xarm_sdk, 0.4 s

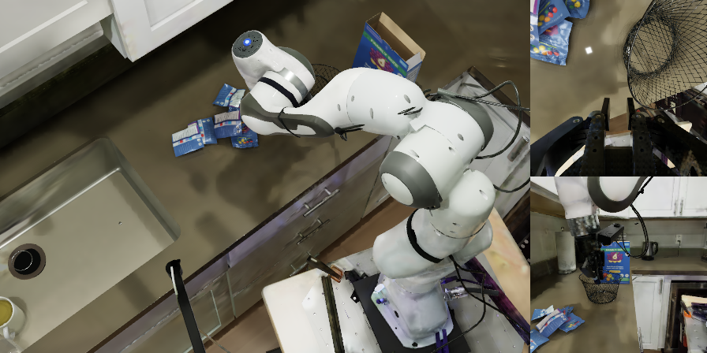R 454 148 136, -6 -27 -96, 8 -96 26, 24. Camera -312 486 1575, 40 -15 -90, -34 -94 0
arm.set_servo_cartesian([453.7, 148.1, 136.4, 164.8, 4.4, 3.3])
arm.set_gripper_position(229)

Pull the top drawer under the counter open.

arm.set_servo_cartesian([395.7, 150.0, 134.7, 178.0, 4.7, 12.8])
arm.set_gripper_position(80)
